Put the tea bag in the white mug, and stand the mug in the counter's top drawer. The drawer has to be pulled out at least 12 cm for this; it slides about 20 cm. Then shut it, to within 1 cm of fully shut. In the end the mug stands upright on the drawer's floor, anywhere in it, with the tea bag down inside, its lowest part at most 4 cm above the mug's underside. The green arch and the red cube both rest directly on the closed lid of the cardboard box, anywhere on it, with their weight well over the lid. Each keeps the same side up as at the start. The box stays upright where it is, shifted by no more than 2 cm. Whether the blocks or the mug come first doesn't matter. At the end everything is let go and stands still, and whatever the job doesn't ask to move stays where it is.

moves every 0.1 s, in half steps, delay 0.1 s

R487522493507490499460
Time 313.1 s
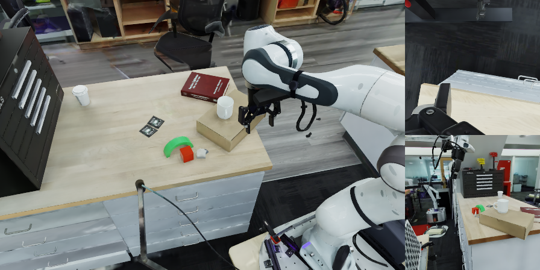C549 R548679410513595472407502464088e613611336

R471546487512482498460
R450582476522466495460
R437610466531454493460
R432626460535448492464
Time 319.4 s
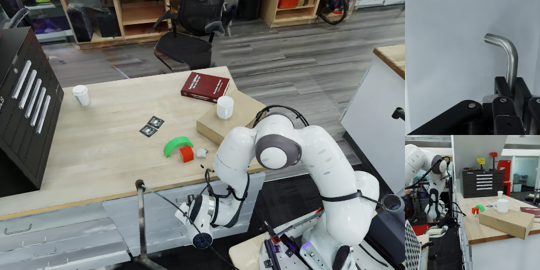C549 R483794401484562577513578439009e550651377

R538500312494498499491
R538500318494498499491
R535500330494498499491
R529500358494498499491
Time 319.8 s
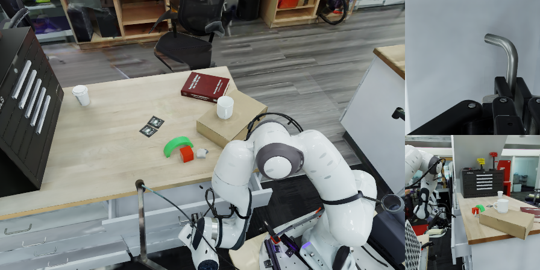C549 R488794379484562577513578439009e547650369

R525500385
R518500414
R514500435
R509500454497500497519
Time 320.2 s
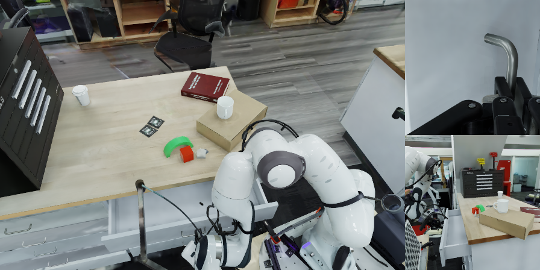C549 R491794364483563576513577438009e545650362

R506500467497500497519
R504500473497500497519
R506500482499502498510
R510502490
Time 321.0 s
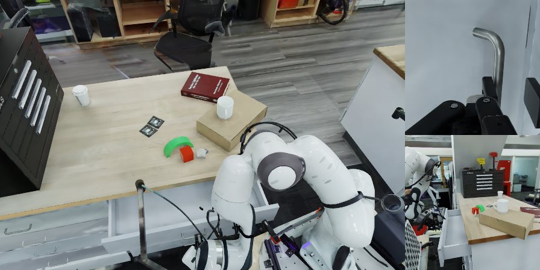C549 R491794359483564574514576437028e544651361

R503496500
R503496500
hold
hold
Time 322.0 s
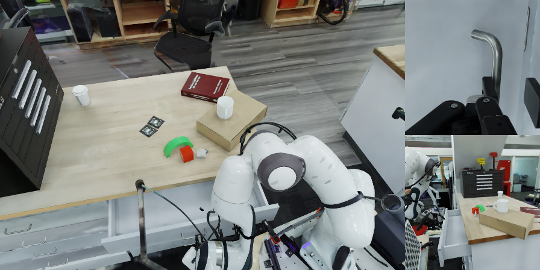C549 R492794358484564575513577437028e545650361

R526424471465498492500
R539396484449496488500
R547372523437494486500
R554360557436492488500
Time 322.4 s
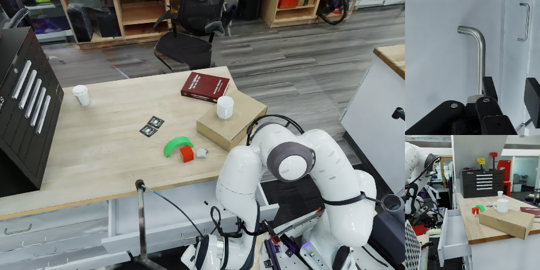C549 R494787351489578562514563424028e552642364

R552362599447494492518
R550372625458496496518
R539388641470498498516
R526400646480500501506
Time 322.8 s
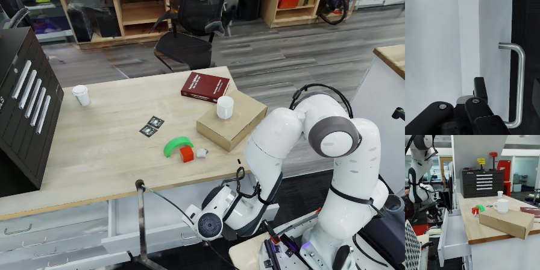C549 R498769363496594534515534407043e576623369

R517412651487502503500
R508420653490502503500
R504424654490502503500
R498426656490502503500
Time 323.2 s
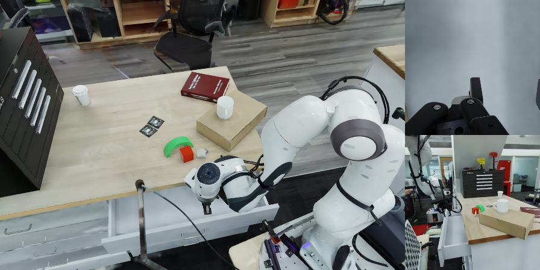C549 R500757385499597523510523403046e588616363

R489424658491502505500
R489424661491502502500
R491426664489504499500
R490428662487504497500
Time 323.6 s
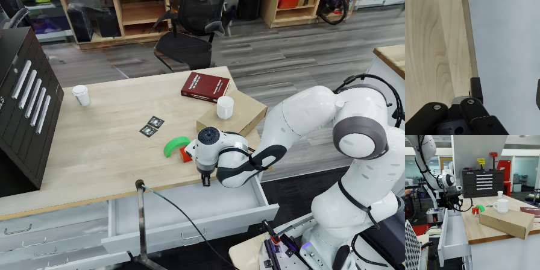C549 R499747408498599516506517402046e592616365

R486442663480506498500
R483456663476508499500
R483492645476508499500
R484522626477506500500
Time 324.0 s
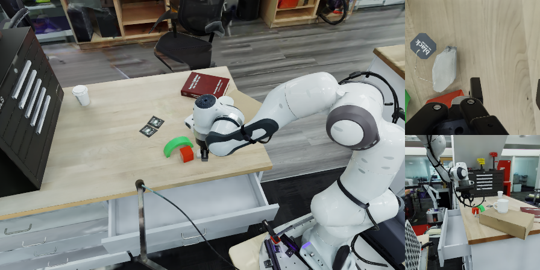C549 R499737430500600510500510400046e593618374

R486544584483502501500
R487552554487500500500
R491536533
R495516525
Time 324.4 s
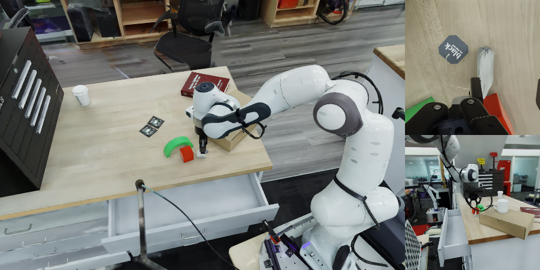C549 R497743440499600499496498400046e592625387

R499500527505496496500
R503492529507496497500
R505494525506496498500
R505498516
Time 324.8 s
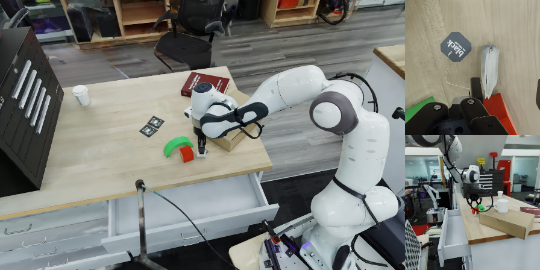C549 R496744442500600499497499400046e591627390

R505502509
R503504503
R502504499
hold
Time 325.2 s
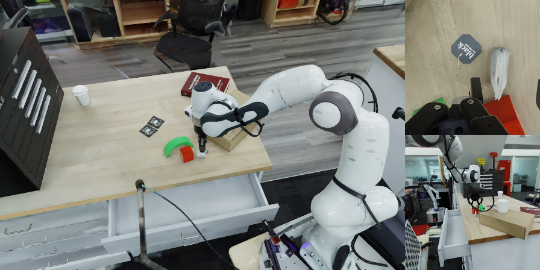C549 R497744444500600500497500400046e591627390

hold
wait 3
R500522500
R501546502
R500560503
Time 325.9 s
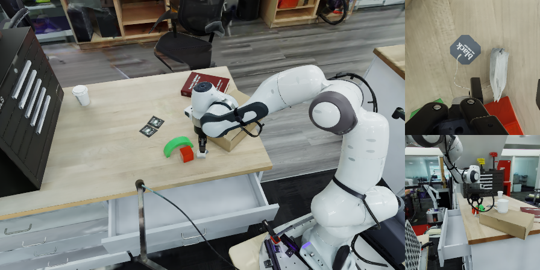C549 R497745444501600499498499400046e591628391

R497564503
R494550502
R493532501503506503500
R491514502504506505460
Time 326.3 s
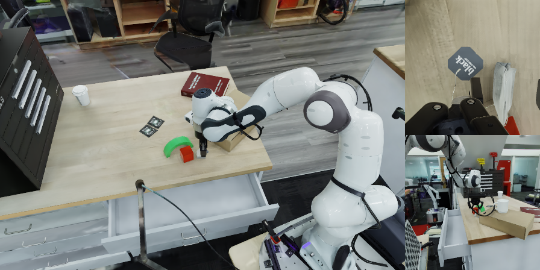C549 R498754444502600498500498400046e589631394

R491504502504506505460
R491498502504506505460
R493498501505506503467
R493498501505506503478
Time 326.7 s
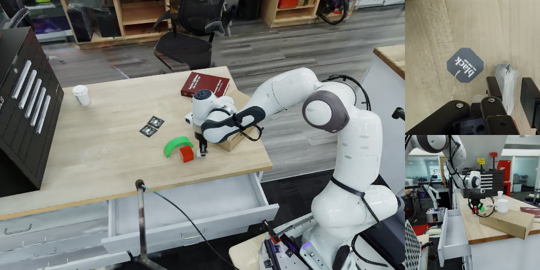C549 R498755444502600498500498400017e589632395

R494498502504506502488
R497500500503506503493
R500500500501504502493
R504500499501502502493
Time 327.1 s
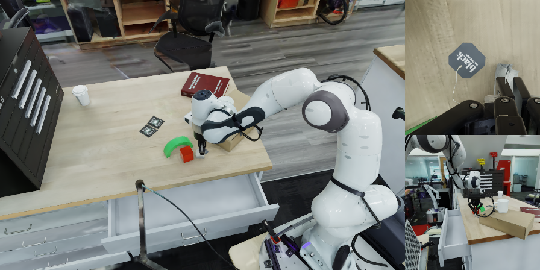C549 R496755444500600499498499400007e589632395

R506500498
R506500498
R506498498
R504498499
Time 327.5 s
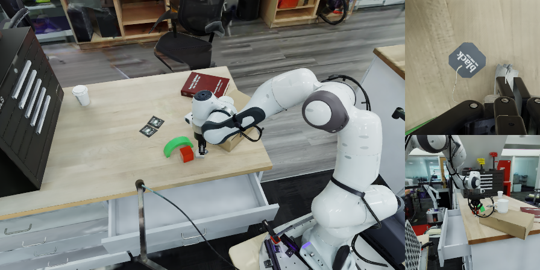C549 R496755444500600500497500400007e589632395

R506466501
R506434501
R512390511499518498493
R520356515497532497493
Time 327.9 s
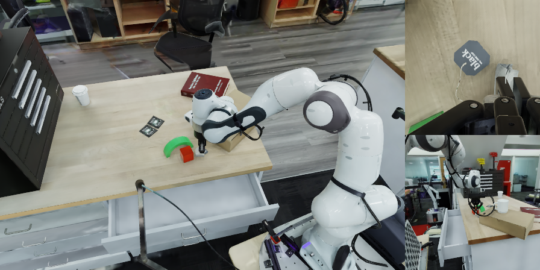C549 R496751445499600501496501400007e589630393

R531342534496546498493
R537340549496552498493
R547358567494554499493
R554376582492556499493
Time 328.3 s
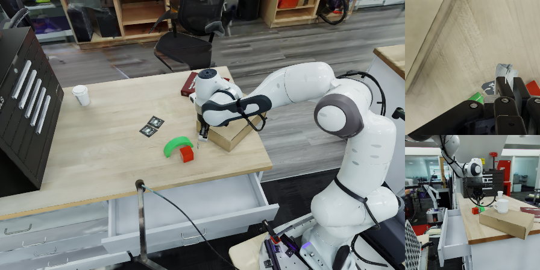C549 R501730452500600504474503403007e593623384

R558398597490554500493
R558412607488552502493
R557420611488552504493
R552426612488552504493
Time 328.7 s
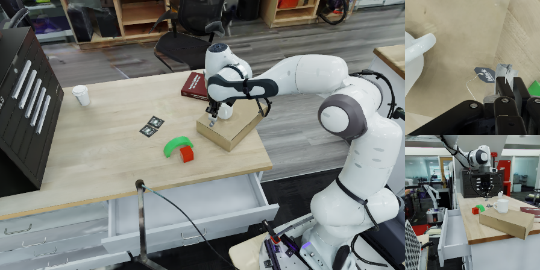C549 R512713468502600506448506415007e595621383

R545438610487554506493
R538450608487558506493
R531476599485550507493
R523496589487542506493
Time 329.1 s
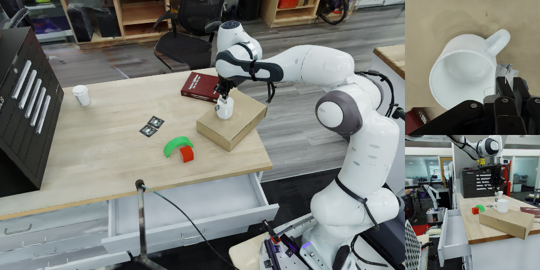C549 R523702485502600506426505433007e597624387

R509522562487528506493
R497540538487518503493
R488536517488508502493
R485524507490504500494
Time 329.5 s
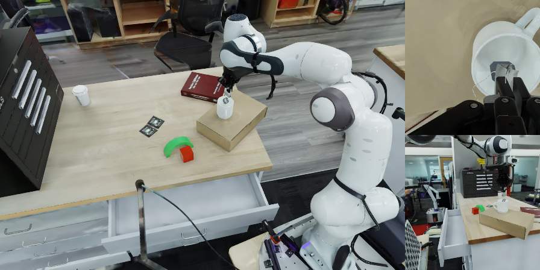C549 R528703494500600504416502446007e597628393

R485512504493500501493
R488506504493500501494
R491506505493500501493
R492506506493500501493
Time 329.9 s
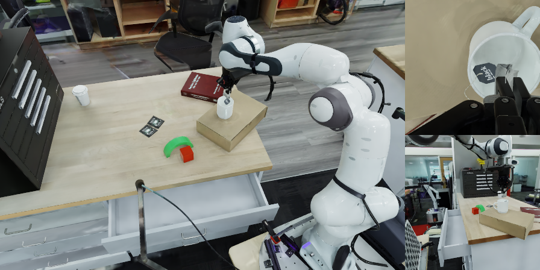C549 R527705494500600503415502447007e596629395

R492506506493500501494
R493502508
R495498507
R497496505
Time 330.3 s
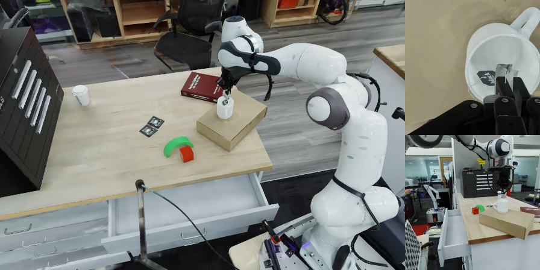C549 R526706495500600499415500447007e595631397

R498494501
R502496499
R502498496
R503500497
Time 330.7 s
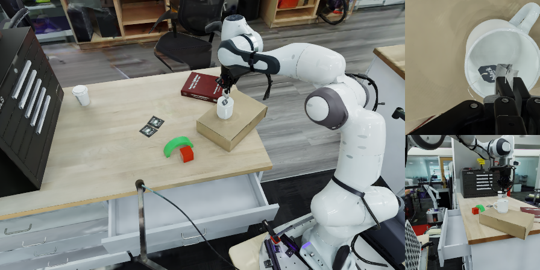C549 R525706495500600499415499447007e595632398

R503500497
R503500497
R503500497
R503500497
R503500497
R503500497
R503524497
R502546499
R500568500
R495582504
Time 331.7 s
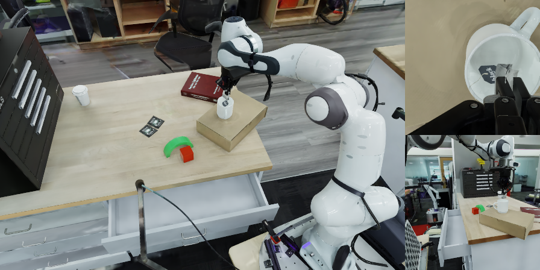C549 R526708495501600498415500447007e595632398

R493588508
R492590509
R490578510
R490566510505500503494
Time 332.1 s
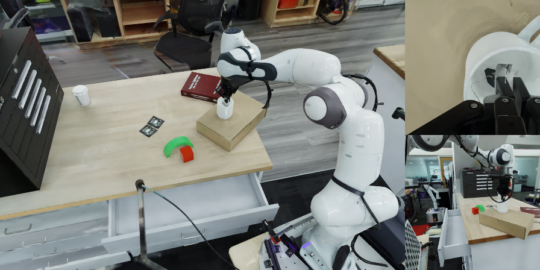C549 R526720494501600497416500446007e595633400

R491542508505500503522
R491524508507502502522
R492510506506502501521
R493506508504502502511
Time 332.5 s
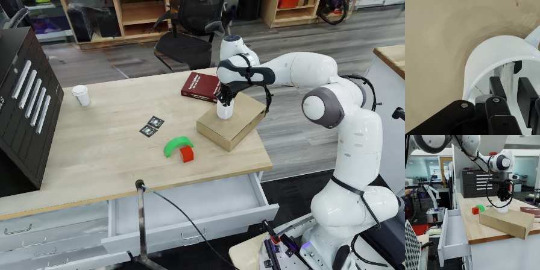C549 R526726495501600498416499446022e595635401

R493504508
R493504508
R495506507
R495506504
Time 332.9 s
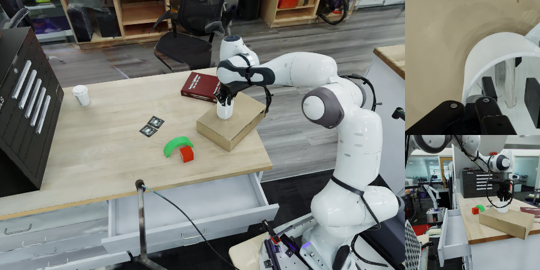C549 R525726495500600499416500446029e595635401

R497506500
R497504500
hold
hold
